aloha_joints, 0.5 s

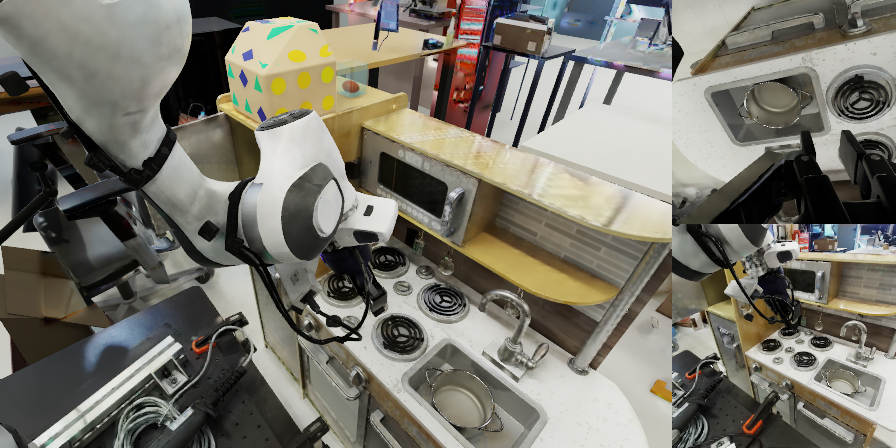R joints 2 8 -9 -145 -44 168 48, 521 -45 280, 29 -19 -94, 22 97 -13, 27. Camera 228 -339 761, 47 64 -61, 80 -59 0
[0.029, 0.137, -0.152, -2.524, -0.776, 2.932, 0.830, 0.30]

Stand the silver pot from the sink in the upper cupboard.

[-0.106, 0.595, -0.220, -2.183, -0.736, 3.097, 0.862, 0.31]
